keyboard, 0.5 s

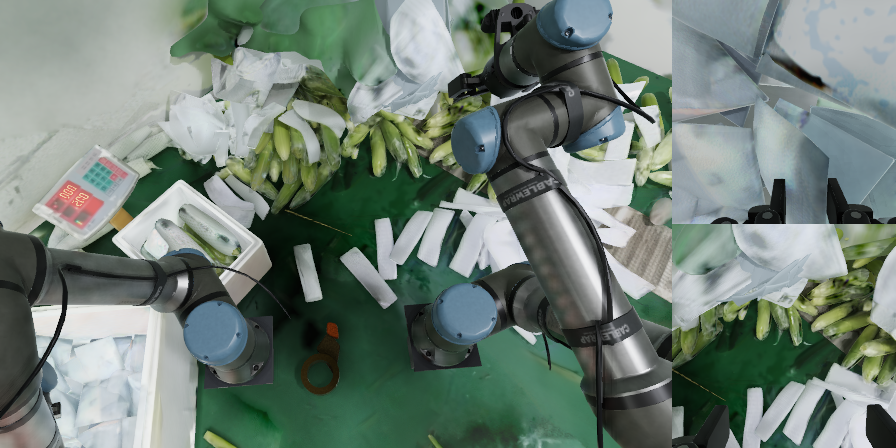R 273 591 593, -5 87 49, 100 0 9, 87. L -721 1080 34, -8 100 5, -96 -6 -28, 29. Camera 1270, -1 89 46, 100 1 0

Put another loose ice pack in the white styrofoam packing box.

L> d1 r1 x29
